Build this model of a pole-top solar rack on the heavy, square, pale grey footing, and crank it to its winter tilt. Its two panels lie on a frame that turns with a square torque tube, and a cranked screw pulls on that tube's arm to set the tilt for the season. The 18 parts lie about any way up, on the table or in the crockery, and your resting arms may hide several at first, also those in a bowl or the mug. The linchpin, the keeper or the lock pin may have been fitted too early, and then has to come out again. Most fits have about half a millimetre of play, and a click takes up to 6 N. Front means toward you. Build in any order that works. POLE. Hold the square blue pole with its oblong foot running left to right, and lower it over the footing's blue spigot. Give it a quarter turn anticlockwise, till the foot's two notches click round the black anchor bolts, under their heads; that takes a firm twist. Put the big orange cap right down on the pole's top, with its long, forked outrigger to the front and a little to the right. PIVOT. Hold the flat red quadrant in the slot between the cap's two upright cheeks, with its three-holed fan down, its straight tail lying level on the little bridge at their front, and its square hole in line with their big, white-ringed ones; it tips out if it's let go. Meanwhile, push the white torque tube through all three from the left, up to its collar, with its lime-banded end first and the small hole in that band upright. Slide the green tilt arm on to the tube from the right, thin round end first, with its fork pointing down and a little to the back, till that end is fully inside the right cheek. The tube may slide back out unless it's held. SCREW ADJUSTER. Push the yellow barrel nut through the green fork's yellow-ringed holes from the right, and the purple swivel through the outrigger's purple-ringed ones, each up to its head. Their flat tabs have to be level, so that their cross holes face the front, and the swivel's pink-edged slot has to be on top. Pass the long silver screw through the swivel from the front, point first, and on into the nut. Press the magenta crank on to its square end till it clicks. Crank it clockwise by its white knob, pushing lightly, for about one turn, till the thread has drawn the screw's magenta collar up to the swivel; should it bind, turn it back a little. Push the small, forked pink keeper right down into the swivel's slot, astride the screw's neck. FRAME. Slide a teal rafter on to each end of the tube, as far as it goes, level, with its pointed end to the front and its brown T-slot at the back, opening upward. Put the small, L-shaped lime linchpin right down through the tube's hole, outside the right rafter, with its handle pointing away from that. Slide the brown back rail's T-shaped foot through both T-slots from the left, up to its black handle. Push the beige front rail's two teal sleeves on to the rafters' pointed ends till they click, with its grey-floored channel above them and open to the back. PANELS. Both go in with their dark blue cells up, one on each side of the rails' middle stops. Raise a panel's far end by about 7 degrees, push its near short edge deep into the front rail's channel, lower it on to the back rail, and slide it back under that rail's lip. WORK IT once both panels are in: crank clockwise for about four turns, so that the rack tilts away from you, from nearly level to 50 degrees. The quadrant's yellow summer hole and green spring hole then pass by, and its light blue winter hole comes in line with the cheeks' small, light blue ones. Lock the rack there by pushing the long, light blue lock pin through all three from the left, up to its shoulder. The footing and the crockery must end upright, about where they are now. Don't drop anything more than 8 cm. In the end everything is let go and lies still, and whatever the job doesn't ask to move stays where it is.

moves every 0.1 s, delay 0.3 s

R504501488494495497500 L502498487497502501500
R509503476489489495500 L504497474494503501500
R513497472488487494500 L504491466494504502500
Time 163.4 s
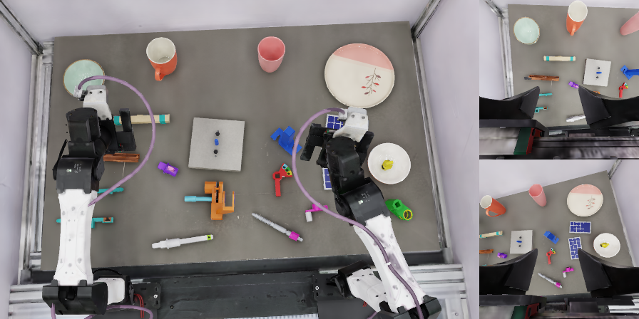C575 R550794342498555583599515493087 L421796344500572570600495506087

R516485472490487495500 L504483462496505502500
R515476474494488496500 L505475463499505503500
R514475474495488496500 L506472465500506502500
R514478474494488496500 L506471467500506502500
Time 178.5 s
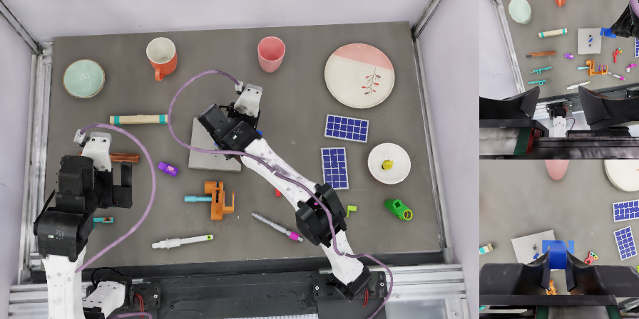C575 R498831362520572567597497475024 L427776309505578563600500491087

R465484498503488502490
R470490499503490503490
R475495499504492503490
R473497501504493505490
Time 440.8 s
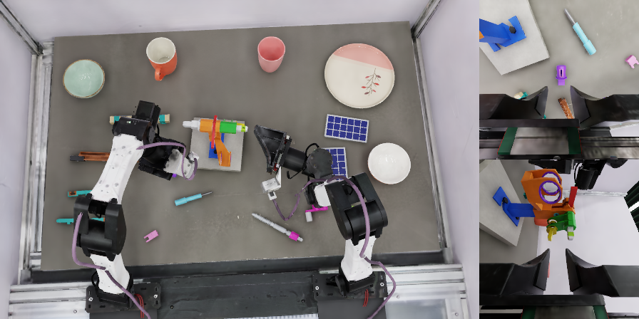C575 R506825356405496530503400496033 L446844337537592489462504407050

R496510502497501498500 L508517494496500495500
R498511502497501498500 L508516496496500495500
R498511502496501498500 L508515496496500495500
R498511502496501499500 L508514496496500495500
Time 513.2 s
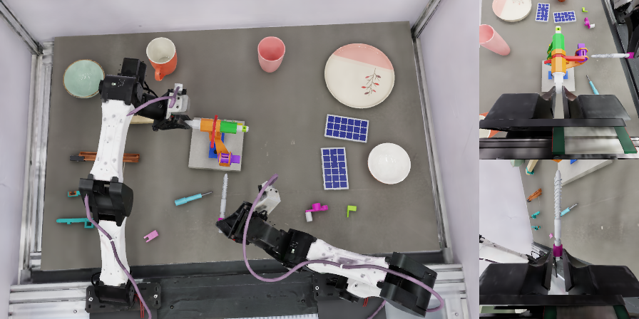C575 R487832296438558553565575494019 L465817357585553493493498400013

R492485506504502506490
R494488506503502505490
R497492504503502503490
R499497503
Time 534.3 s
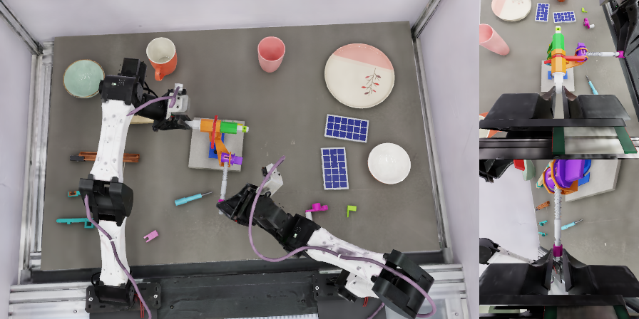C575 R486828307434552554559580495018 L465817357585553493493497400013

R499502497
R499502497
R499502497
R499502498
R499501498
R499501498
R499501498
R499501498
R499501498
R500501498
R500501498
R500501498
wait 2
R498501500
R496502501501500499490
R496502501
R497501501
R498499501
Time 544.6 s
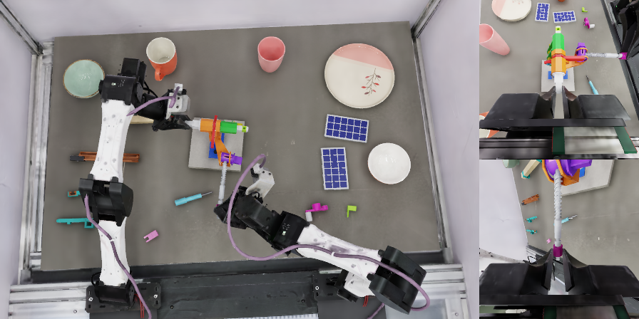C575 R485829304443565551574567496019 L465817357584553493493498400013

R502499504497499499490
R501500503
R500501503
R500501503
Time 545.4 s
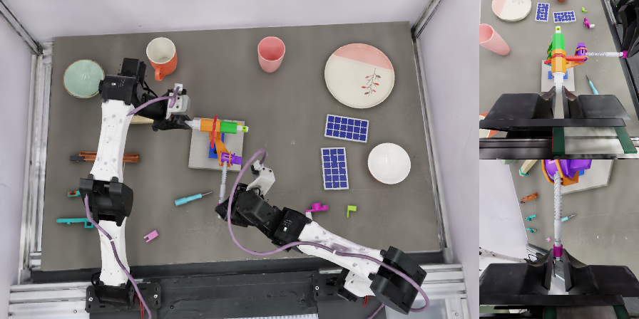C575 R486828305443567547574567494019 L465817357584553493493498400013

hold
hold
R500501503
R500501506
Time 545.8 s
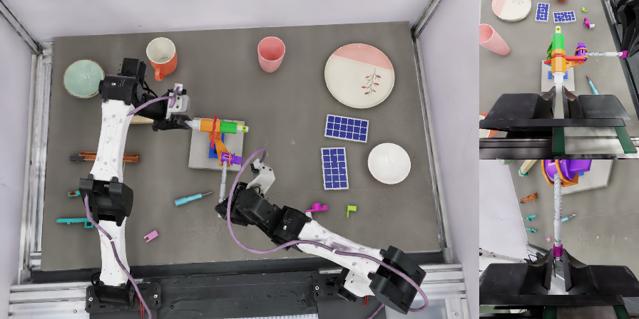C575 R486828305443568547575566494019 L465817357584553493493498400013

R501502509
R501502511
R501501511
R500500509
R499499504
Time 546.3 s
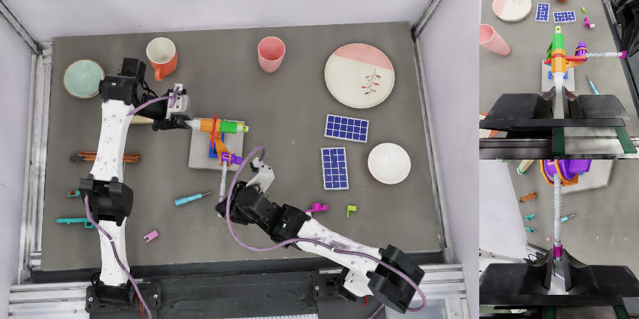C575 R486829306443569546575566494019 L465817357585553493493498400013

R499499502
R499499501
R499499501
R499499501
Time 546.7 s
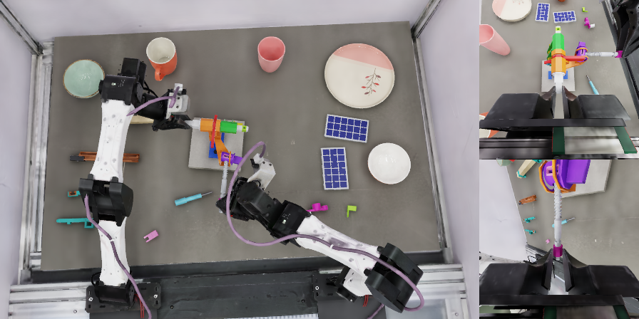C575 R486829308444569546575566494019 L465817357585553493493498400013

R499499501
R499499501
R499499501
R499499501
R499499501
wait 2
R499499504
R500499507
R500499510
R500499512
R500499513
R501498512
R502497512503502499490
R502497512503502499490
R502496512503503499490
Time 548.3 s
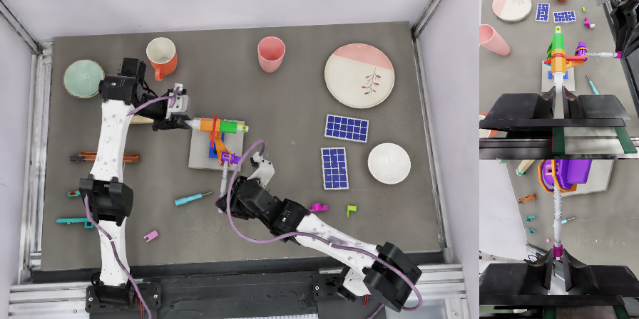C575 R486830309442569543575566494019 L465817357585553493493498400013

R502496512503503499490
R502496511503503499490
R502496511503503499490
R502496505
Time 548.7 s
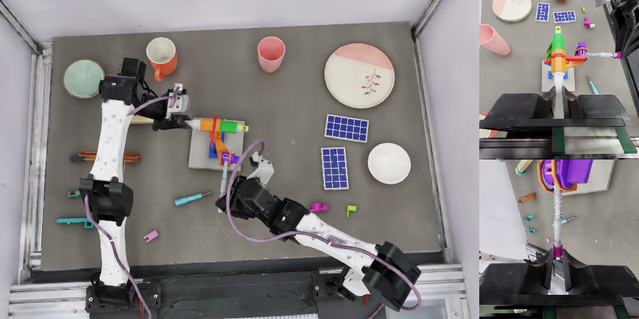C575 R486830309442569543575566494019 L465817357585553493493498400013

R502496504
R502496504
R501497504
R501497504
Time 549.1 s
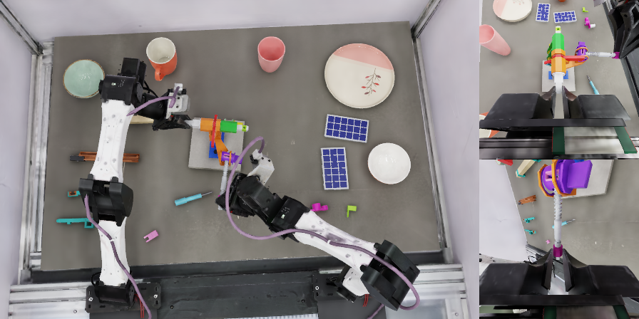C575 R486830310443569544575566494019 L465817357585553493493498400013

R501497504
R501497504
R501497504
R501497504
R501497504
R501497504
R501497503
R501497503
R501498503
R501497503
R501498503
R500497503
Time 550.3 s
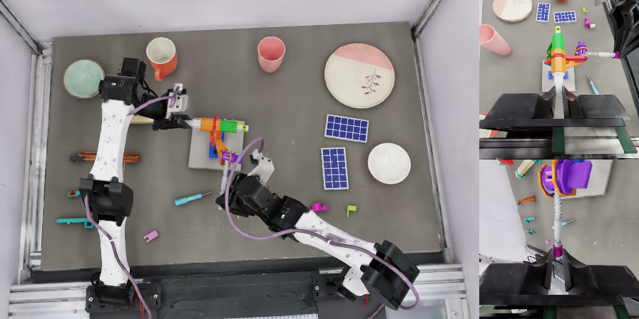C575 R486830310444570544576565494019 L465817357585553493493498400013

R500498503
R500498503
R500498503
R500498503
R499496502501501503490
R498495502502501505490
R498495502502501506490
R498495501502501507490
R498495501502501509490
R497495500502501510490
R497496500502500510490
R497496499502500510490
R497496498501500510490
R497496498501499510490
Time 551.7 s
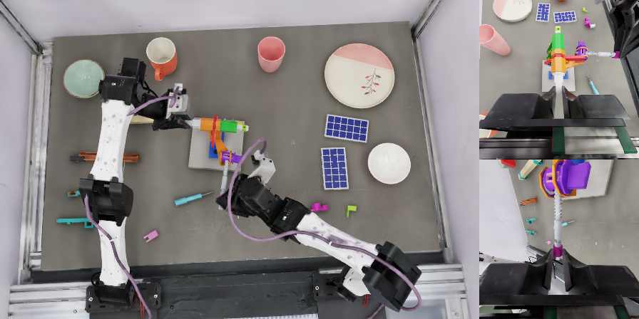C575 R486829311442567546573568494018 L465817357585553493493498400013

R497496497501499510490
R497497497501499510490
R497497496500498510490
R497497496500498510490
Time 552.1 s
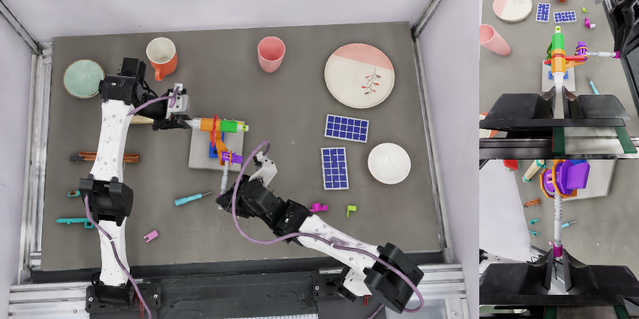C575 R486829311440564548571571494018 L465817357585553493493498400013

R498498495500498509490
R499500494499498509490
R499500494499497508490
R498500494498497507490
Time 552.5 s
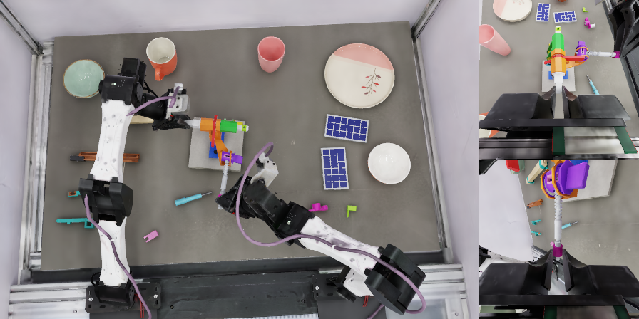C575 R486829311438561549568573494018 L465817357585553493493498400013

R498500494498497506490
R498500494498496505490
R498501494498496505490
R498500494498496505490
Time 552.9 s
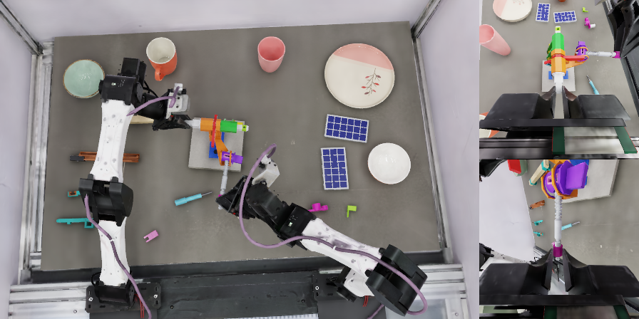C575 R486829311437560550566575494018 L465817357585553493493498400013

R498500494498496505490
R498500494498497504490
R498501494499497502490
R498502494499497501490
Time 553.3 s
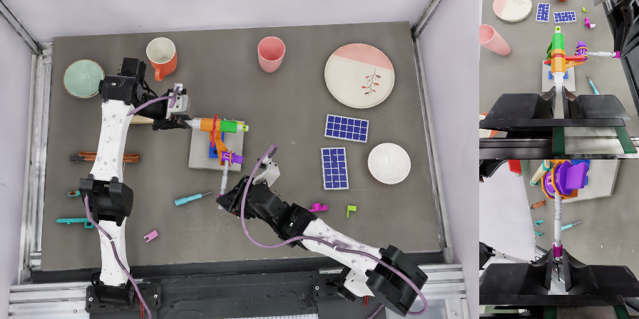C575 R486829311435558550564577494018 L465817357585553493493498400013

R498502494499497500490
R498501495
R498502495
R498502495
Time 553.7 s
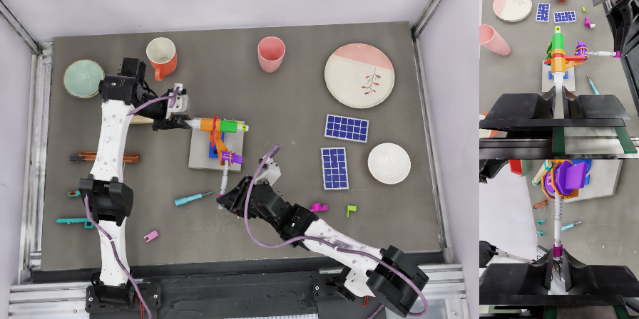C575 R486828311434557549562578494018 L465817357585553493493498400013

R498501495499496500490
R498500495500495501490
R499500496500495501490
R500500497501495501490
R501501499501495500490
R502502501501496500490
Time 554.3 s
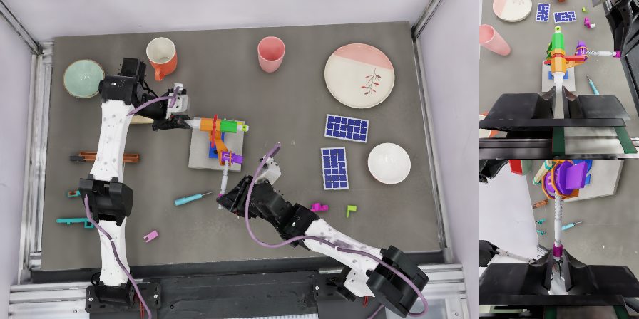C575 R486828311433556548561579494018 L465817357585553493493498400013

R502502501501497499490
R501503500502497499490
R501503500502498498490
R501503501502498498490
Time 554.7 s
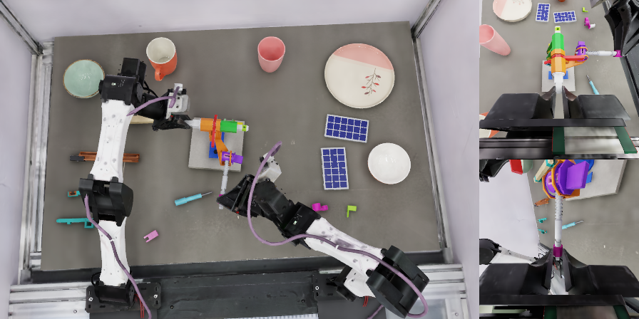C575 R486828311431556546560580494019 L465817357585553493493498400013

R501503501502498498490
R501503501502498498490
R501503500502498498490
R501503500502499498490
R500502501
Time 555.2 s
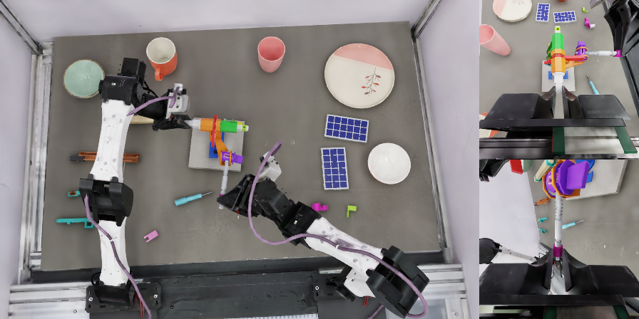C575 R486828311430555546560580494019 L465817357585553493493498400013

R500502501
hold
R500501504
R500501507
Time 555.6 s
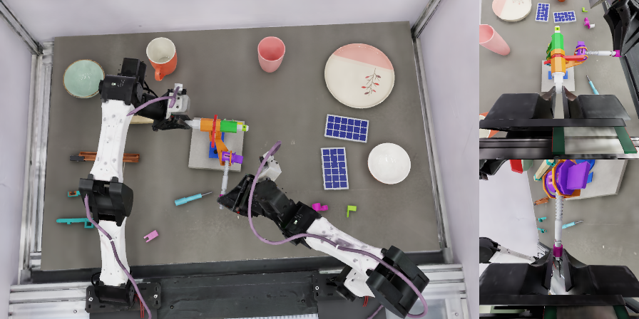C575 R487828311430556546561579496019 L465817357585553493493498400013

R500501509
R500501512
R500501513
R500500513
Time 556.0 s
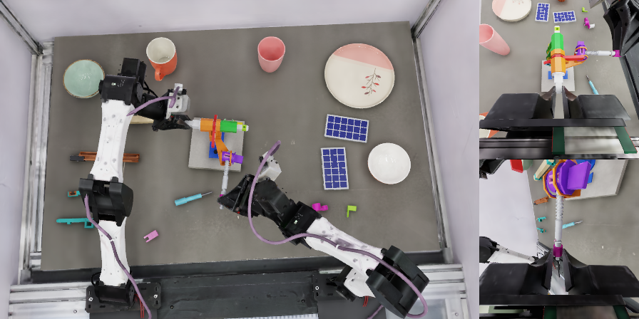C575 R487828311430556545561579497019 L465817357585553493493498400013

R500499513500503500490
R500498513500504500490
R500498513500505500490
R500498513500505500490
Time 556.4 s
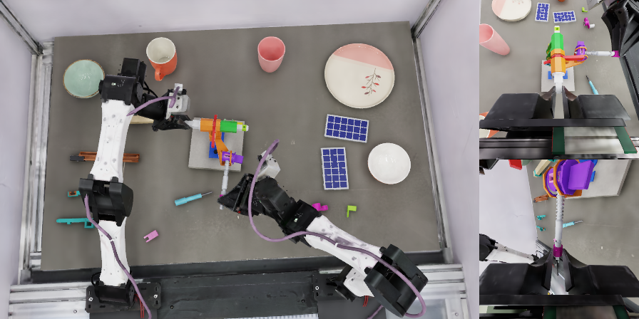C575 R487829311429555543561579499019 L465817357585553493493498400013

R500498513500505500490
R500498513500505500490
R500498513500505500490
R500498513500506500490
R500498513500506500490
R500498513500506500490
R500498513500506500490
R501498513500506500490
R501499511499506498490
R501501508499506496490
R501501507499506495490
R501501506499506494490
R501500505499506493490
R502500504498506493490
